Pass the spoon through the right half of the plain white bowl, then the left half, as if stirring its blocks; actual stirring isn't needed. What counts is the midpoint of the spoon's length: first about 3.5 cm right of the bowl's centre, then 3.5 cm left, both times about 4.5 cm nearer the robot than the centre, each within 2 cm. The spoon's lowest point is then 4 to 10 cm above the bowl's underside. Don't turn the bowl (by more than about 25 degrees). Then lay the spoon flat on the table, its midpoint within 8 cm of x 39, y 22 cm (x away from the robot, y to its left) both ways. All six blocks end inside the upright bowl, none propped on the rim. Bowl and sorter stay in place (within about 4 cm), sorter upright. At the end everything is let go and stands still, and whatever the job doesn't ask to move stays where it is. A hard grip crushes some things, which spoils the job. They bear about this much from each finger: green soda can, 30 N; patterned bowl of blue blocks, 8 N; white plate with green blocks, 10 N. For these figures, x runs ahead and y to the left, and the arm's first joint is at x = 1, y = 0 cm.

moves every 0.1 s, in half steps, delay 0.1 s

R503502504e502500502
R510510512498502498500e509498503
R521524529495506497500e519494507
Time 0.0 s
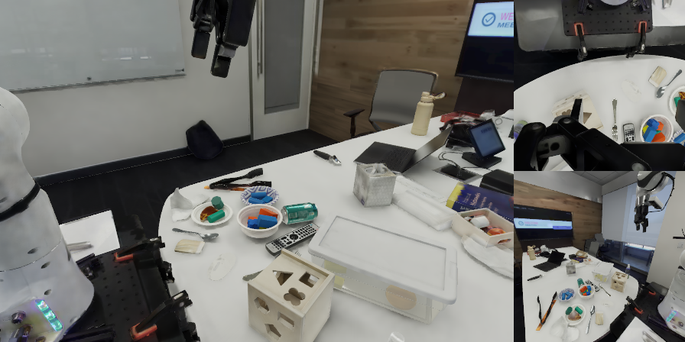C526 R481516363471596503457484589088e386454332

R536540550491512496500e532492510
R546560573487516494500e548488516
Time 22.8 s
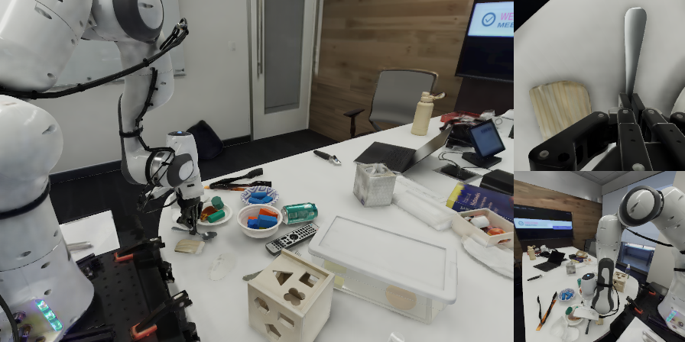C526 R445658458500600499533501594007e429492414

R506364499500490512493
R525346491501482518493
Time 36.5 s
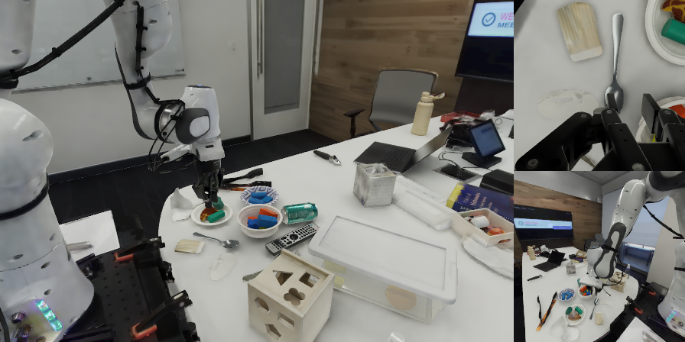C526 R465625448500600499542500591031e429467390

R501502506
R501502508
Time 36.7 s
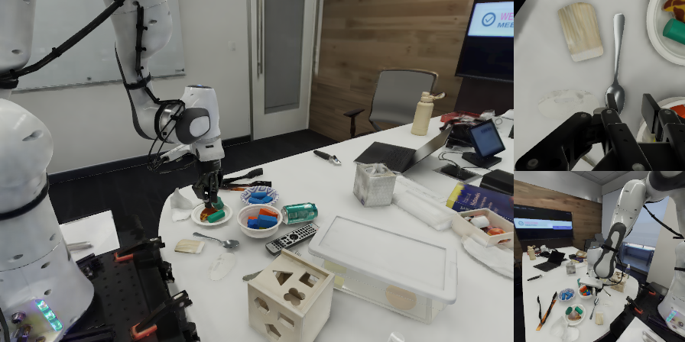C526 R465625448500600499542501591031e429467390

R501502508
R501502508
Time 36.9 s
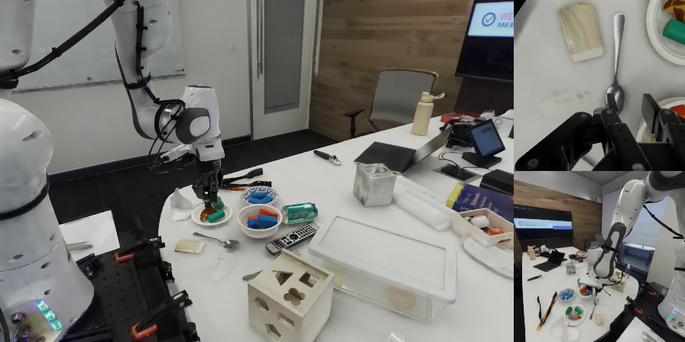C526 R465625448500600499542501591031e429467390

R501504504
R500504502
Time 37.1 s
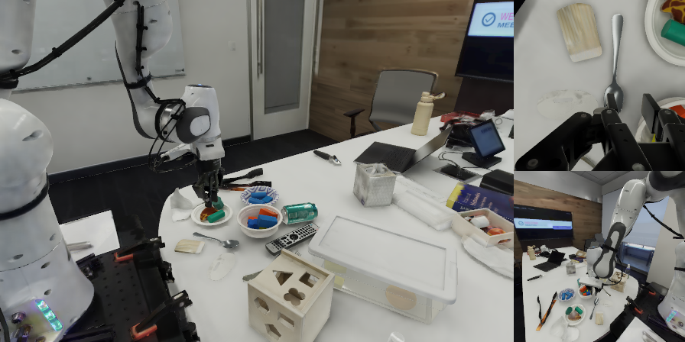C526 R465624448500600499542501591031e429467390

R500504500
hold
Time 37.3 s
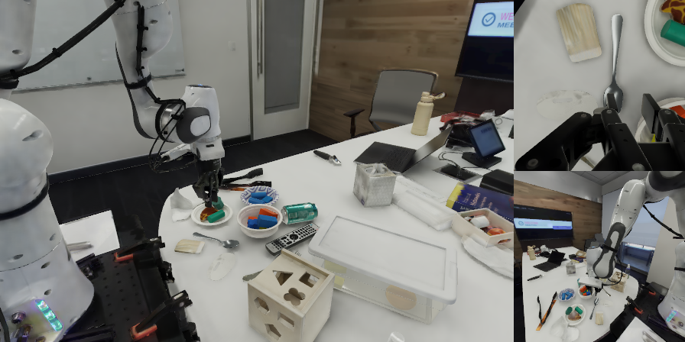C526 R465625448500600499542501591031e429467390

hold
hold
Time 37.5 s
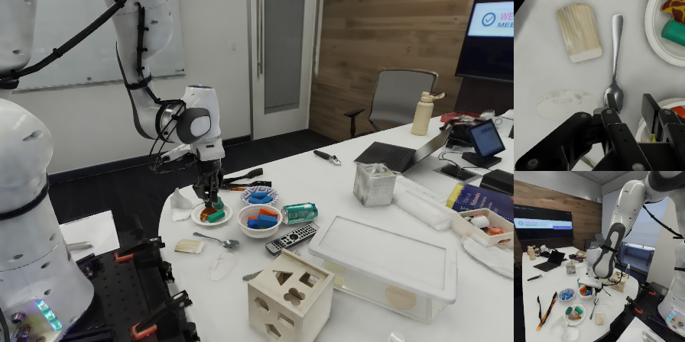C526 R465625448500600499542501591031e429468390

hold
hold
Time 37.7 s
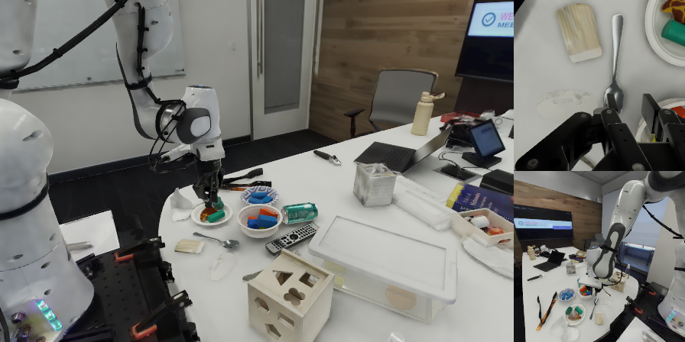C526 R465625448500600499542501591031e430468391

hold
hold
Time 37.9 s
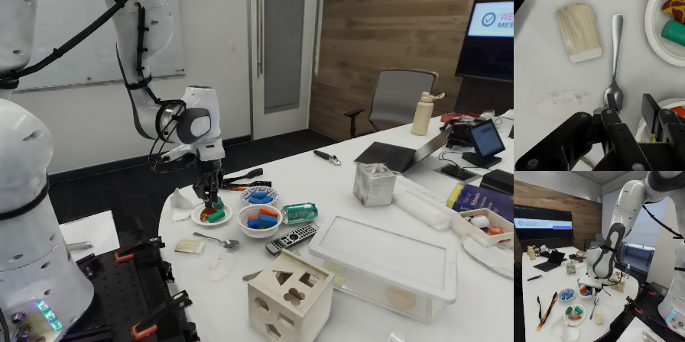C526 R465625448500600499542501591031e430468391

hold
hold
